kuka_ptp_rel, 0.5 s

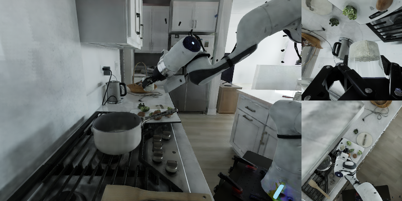R joints 54 -7 -32 -125 -75 150 71, 628 202 267, 81 -14 -57, 0 97 -23, 63. Camera 50 744 421, 68 -67 -30, -69 -72 2

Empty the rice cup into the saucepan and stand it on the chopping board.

PTP_REL {A1 7.01, A2 10.10, A3 7.43, A4 4.54, A5 -13.93, A6 -14.09, A7 -6.73}
GRIP(62.7)
